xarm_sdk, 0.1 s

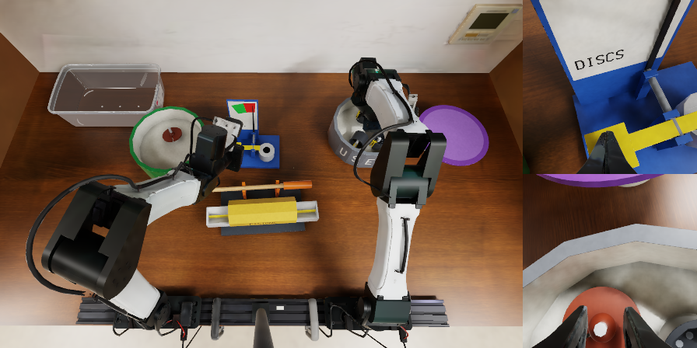R 510 -365 72, 7 -63 -77, -96 18 -23, 25. L 430 85 84, 73 -25 -64, -31 -95 1, 0. Camera 43 1 785, 39 1 -92, 1 -100 0
right.set_servo_cartesian([509.5, -364.5, 72.1, -163.2, -36.0, -110.6])
right.set_gripper_position(229)
left.set_servo_cartesian([430.3, 84.7, 83.7, 179.5, -50.5, -18.0])
left.set_gripper_position(0)

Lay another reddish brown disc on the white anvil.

right.set_servo_cartesian([510.4, -365.5, 70.2, -163.1, -36.5, -110.1])
right.set_gripper_position(238)
left.set_servo_cartesian([430.5, 84.6, 83.9, 179.4, -50.6, -17.9])
